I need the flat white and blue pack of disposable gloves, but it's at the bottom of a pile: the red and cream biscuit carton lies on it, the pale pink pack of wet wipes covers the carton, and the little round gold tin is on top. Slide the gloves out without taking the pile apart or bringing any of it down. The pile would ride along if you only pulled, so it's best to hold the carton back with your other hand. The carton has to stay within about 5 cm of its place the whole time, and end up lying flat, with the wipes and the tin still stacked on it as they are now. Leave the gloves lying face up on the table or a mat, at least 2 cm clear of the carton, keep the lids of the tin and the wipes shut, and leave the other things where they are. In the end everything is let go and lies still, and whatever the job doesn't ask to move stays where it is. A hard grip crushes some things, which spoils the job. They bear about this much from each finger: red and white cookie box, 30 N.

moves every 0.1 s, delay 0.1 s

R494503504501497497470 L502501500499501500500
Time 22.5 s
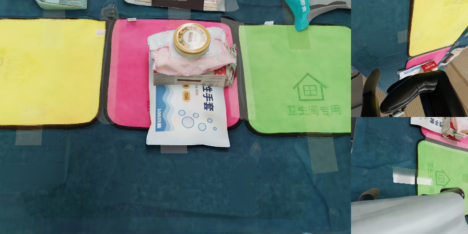C561 R593655327453582532496462593104e621578258 L418650332557574535491463592103e386575260

R488506509501493494470 L503501499498501500500
R480509514502489492490 L507502498496502499500
R477511516503487489500 L509504498495503499500
R474511517504486488500 L512505498495503499500
R474510517504486489500 L514506497495502499500
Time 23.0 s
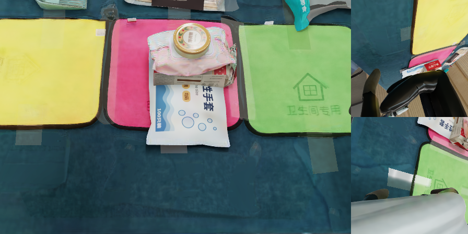C561 R585659332460587528476461589074e620581263 L421651332559575530494468594103e386573262

R474509517505486489500 L517507496495503499500
R474508516505486488500 L519507495495503499500
R473508516506486488500 L522508495495503499500
R474508516506486488500 L526509495495502499500
R473508515507486488500 L530511494494502498500
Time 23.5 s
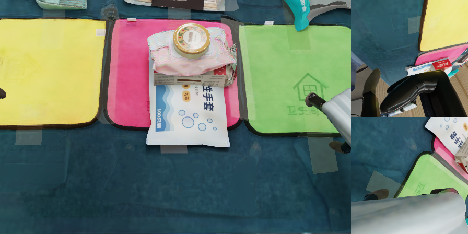C561 R571663340472592528447461575074e616585273 L431654330561577520498475597103e386573265

R473507515507487488500 L533511494494503497500
R473508514507488488500 L534512494495503498500
R474507513507488489500 L535512495496502499500
R483504509505492493500 L525508496497501499500
R484504509505492493500 L525507497497501498500
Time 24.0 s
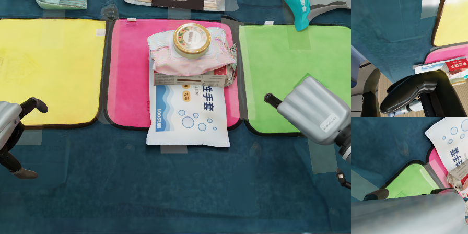C561 R558666347484592535425465557074e611588282 L446660327563577511503484599103e389580268

R481506511507490491500 L529510496496502498500
R482505509506492492500 L528508496497502498500
R482506508506492492500 L527509496497502499500
R478506510507491491500 L531510497496501498500
R482505508506492493500 L528507497497501498500
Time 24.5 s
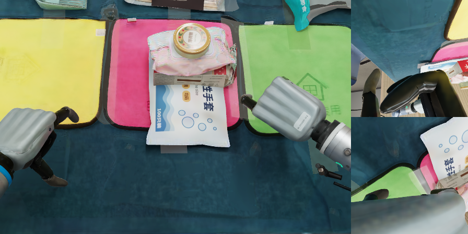C561 R549668351491590543413472541074e606591287 L459665325564577505506489599103e393588272

R482505508506492493500 L528508497497502498500
R479506510508491490500 L531510498496502499500
R480505507506492492500 L526508498497501499500
R481506507506492493500 L527508498497501498500
R478507510508491491500 L530511499496501499500
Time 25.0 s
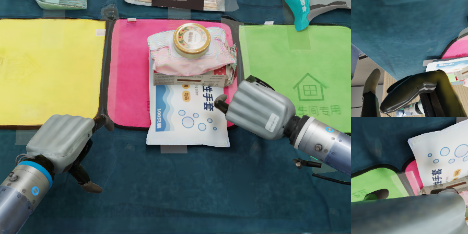C561 R538670355496585552405480525074e600593293 L473669324565576498509495599103e400597276

R481506507507493492500 L527508498497502499500
R481506506507493493500 L527508499497502498500
R480506507507492492500 L528510500496501499500
R480506506507492493500 L528508499497502499500
R483506506507493493500 L522507500497502499500
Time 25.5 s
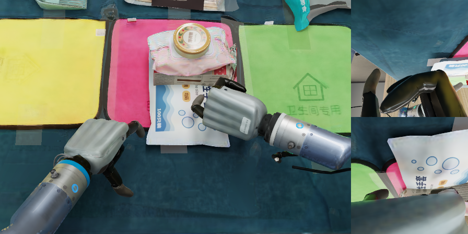C561 R528673358499578562401491509074e594596298 L487674324566575492512500599103e408604281

R485506505506494494500 L517506502497501499500
R487505504505495495500 L514504501
R490504503504496495500 L511504501498501500500
R492504503503497496500 L509503501
R494503503503498497500 L507502501
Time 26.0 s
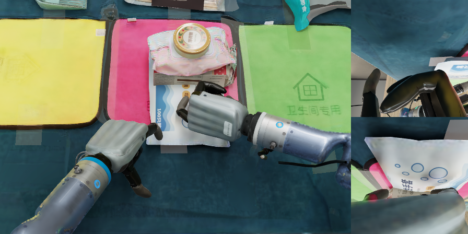C561 R521675360499572569400499500074e588598300 L494677324567574488513504599103e413606284

R495502502503498498500 L507502500499501499500
R495502502502498498500 L506502501
R495502503503498498500 L506502501
R495502502503498497500 L507502501
R496502501502498498500 L505501500499500500500
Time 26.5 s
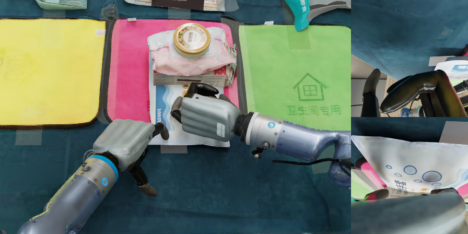C561 R518676360499569572400503496074e586599301 L497678325567573487514505599103e415607285

R498501501 L502500500
hold
hold
hold
hold
hold
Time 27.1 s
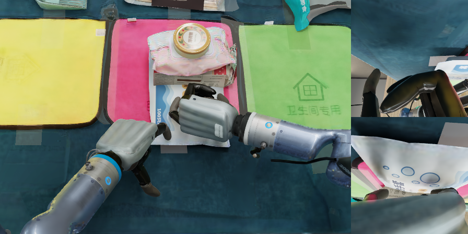C561 R517676361499569573400504495074e585599301 L498678325567573486514505599103e416607286

hold
R500501507 L501496505
R500502514 L502492509
R501502518 L505496521
R500502517 L508503530
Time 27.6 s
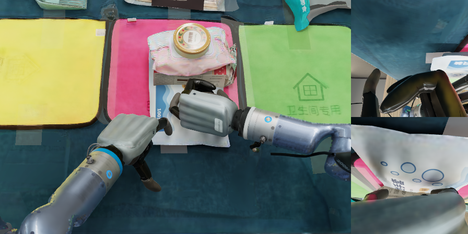C561 R517677364499569572400504495074e583600302 L499676328567573486514505599103e417606287

R500501512 L506509524
R500501508 L504512513
R500501504 L502514502
L500512499
R500500501 L497512492
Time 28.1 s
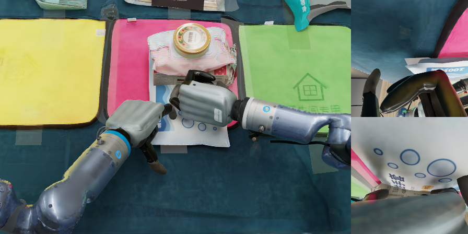C561 R517678369499568573400504495074e579602302 L501681336567573487514505599103e420606290

R500500502 L496512487499501500500
R500499503 L495511480498502501500e497501497
R500498505 L494510475497503501500e496500498
R501497507 L493511468497503501500
R501496508 L492512463497504501500
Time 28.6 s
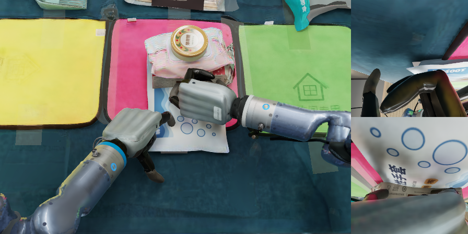C561 R517677370499569573400504495074e578602303 L499682331568573487516502599103e418607287

R501496506 L493512460496504501500
R501495503 L492511459496504502500
R501495502 L491511459496504502500
R500495500 L491510460496504502500
R500500500 L492509461496504502500
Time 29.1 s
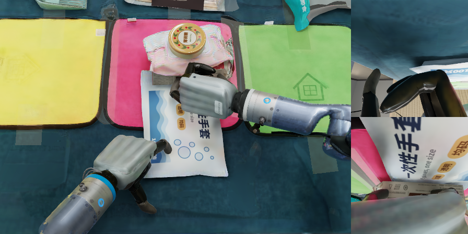C561 R518675372499568573400505495074e578601303 L497682317567573484521502598103e415609282

R500504500 L492509461497504502500
R500506500 L491508462497504501500
R501506500 L492507466497503501500
R501505500 L494506474497503502500
R501503500 L495505480497502502500
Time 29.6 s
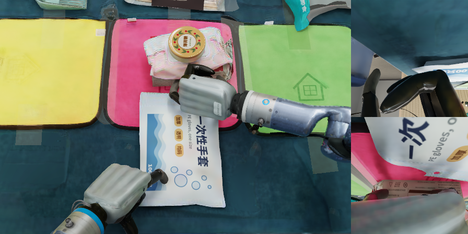C561 R517677372499568573400504495074e577603303 L495682303566572480526503596103e411609276

R501502500 L495504482497502501500
L495500487
L496497492
L498495495
L498495497
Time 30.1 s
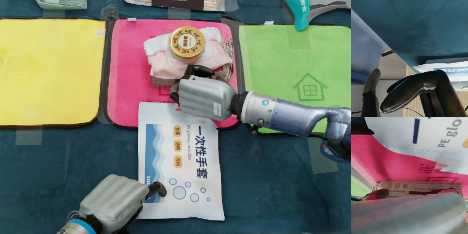C561 R517678372499568573400504495074e576604302 L494681297565573476529505596103e410609275

L498495499
L498495499
L499494499
L499496499
L498499500
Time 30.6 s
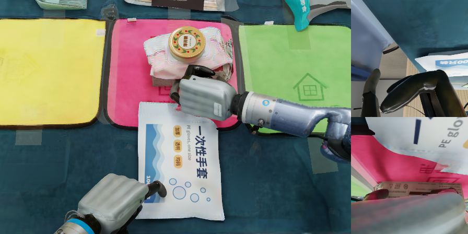C561 R517678372499568573400504495074e576604302 L494678297565572476529506596103e409608275

L498500500
hold
hold
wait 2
R500498492500500502529 L492497501
R501497484501499505529 L485494503
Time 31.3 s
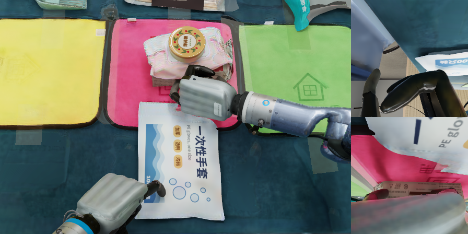C561 R518678372499568573400504495079e577604302 L493678297565573476529506596103e408607276

R506492474500497508516 L480490504
R511488469500496508500 L480487504
R511489474500497507500 L484488504
R516482480500498508500 L484484504
R523474480501497510500 L481478504
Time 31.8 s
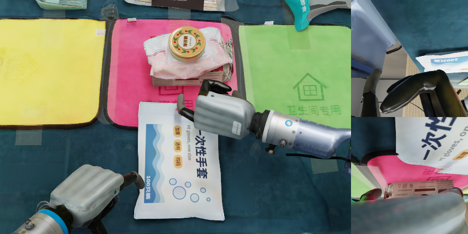C561 R523673360488566574401493491097e585604298 L483672299565573477528506596103e401598277

R525465486502496510500 L482473506
R523461491502496510500 L485471506
R517464499502497507500 L491475504
R511471500502498504500 L495481503
R504483500 L499490501
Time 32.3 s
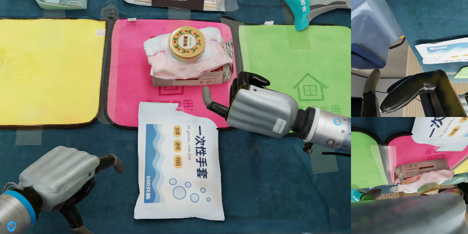C561 R533657355474562574404478484097e593599296 L476660301565573477528506596103e394584279

R499493499 L500497500
R497498499
R497498499
R497498499
R498499500
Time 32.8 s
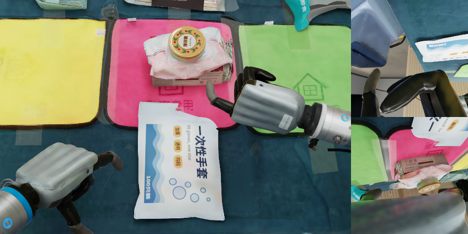C561 R534654355473561574404477484097e594597296 L476658301565573477528506596103e394582280

hold
hold
hold
hold
hold
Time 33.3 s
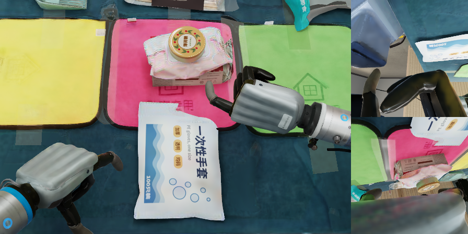C561 R534654355473561574404477484097e594597296 L476658301565573476528506596103e394582280

hold
hold
hold
hold
hold
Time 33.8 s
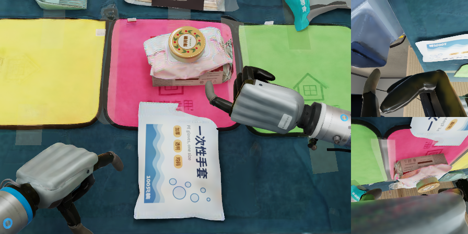C561 R534654355473561574404477484097e594597296 L476658301565573476528506596103e394582280

hold
hold
hold
hold
hold
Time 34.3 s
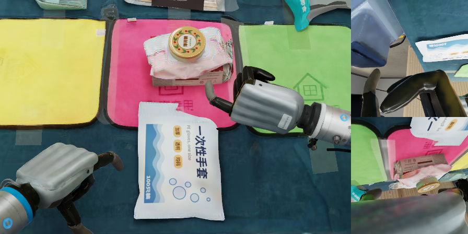C561 R534654355473561574404477484097e594597296 L476658301565573476528506596103e394582280

done
